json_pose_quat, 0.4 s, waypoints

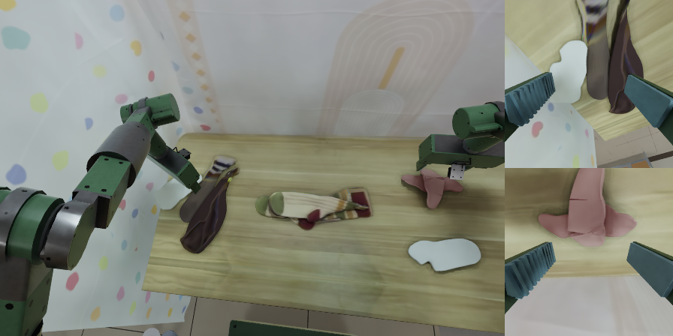R 601 -336 80, 15 -1 -99, 4 100 0, 86. L 519 323 95, -1 -4 -100, -52 -85 4, 86. Camera 221 16 817, 42 15 -89, 11 -99 -12
{"right": {"position": [0.601, -0.336, 0.080], "rotation": [0.077, 0.018, 0.997, -0.002], "gripper": 0.086}, "left": {"position": [0.519, 0.323, 0.095], "rotation": [0.020, 0.962, -0.272, 0.000], "gripper": 0.086}}

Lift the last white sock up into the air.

{"right": {"position": [0.599, -0.333, 0.079], "rotation": [0.075, 0.028, 0.997, 0.007]}, "left": {"position": [0.520, 0.373, 0.068], "rotation": [0.000, 0.913, -0.408, 0.001]}}
